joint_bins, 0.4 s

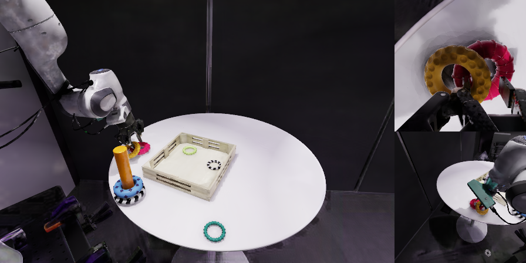R joints 43 27 -14 -133 4 172 112, 514 259 51, 24 2 -97, 96 12 24, 42. Camera 185 -486 528, 61 63 -48, 72 -69 -1

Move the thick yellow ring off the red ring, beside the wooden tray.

126 127 130 126 129 131 126 0
